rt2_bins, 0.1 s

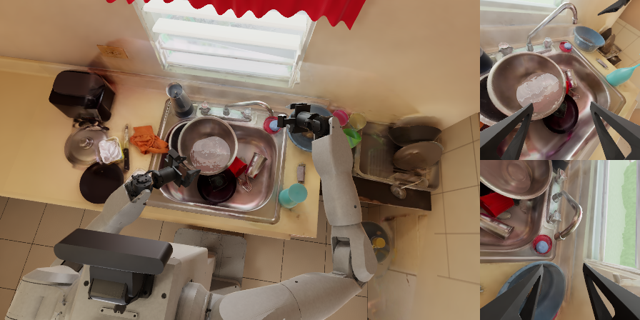R 675 -324 384, 46 50 -73, 81 11 58, 63. L 434 33 328, 59 -60 -54, -57 -78 25, 89. Camera 198 -197 1304, 28 4 -96, 14 -99 0

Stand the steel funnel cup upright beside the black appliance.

0 128 128 128 128 128 128 80 132 119 123 130 131 129 3
